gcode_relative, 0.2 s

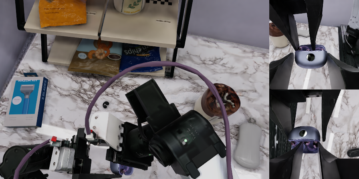R 212 33 237, -22 60 -77, 97 19 -13, 28. L 192 47 226, 21 -96 16, -98 -21 2, 63. Camera 156 -5 777, 38 10 -92, 25 -97 0

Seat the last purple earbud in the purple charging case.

T1 G91 G1 X0.7 Y-1.1 Z1.0 A0.1 B-0.3 C-0.4 S40.0
T2 G91 G1 X0.0 Y0.0 Z0.0 A0.0 B0.0 C0.0 S22.1
